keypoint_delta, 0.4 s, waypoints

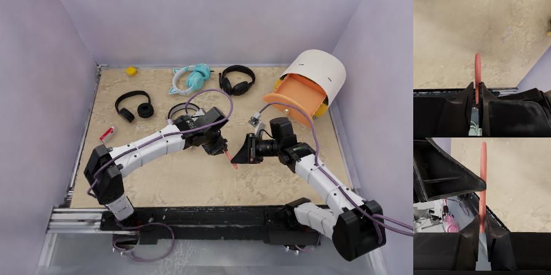R 94 823 334, -84 50 19, 54 80 27, 9. L 54 825 378, 34 88 33, 77 -46 44, 9. Camera 984, -1 89 46, 100 1 0

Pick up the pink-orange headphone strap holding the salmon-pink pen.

R500499500506510497496495492 L499499502492504498505496506
